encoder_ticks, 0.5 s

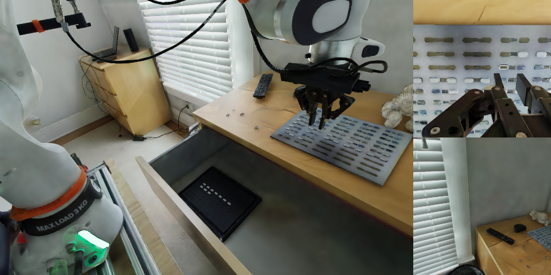R joints -20 27 3 -112 -3 139 -20, 592 -188 62, 1 -1 -100, -7 100 -1, 23. Camera 121 -403 407, 40 69 -60, 79 -60 -16
1816,2356,2082,778,2018,3633,1815,23

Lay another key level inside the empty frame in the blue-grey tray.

1816,2347,2083,777,2020,3619,1816,23
